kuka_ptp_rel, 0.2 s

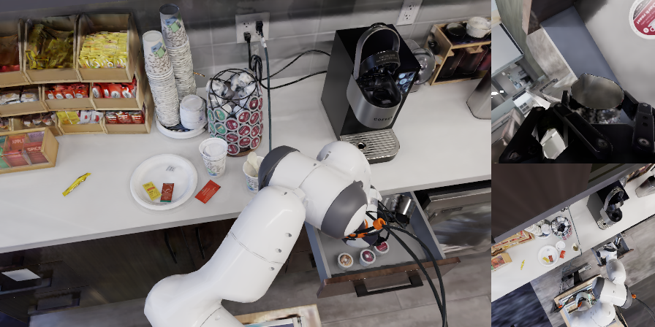R joints -46 52 -8 -100 -121 143 99, 352 -628 -36, -5 -86 -51, 54 41 -74, 69. Camera -147 -64 1078, 58 -6 -81, -12 -99 -1

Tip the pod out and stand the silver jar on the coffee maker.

PTP_REL {A1 1.90, A2 -2.95, A3 -1.59, A4 -2.80, A5 -0.72, A6 0.21, A7 -6.80}
GRIP(28.8)
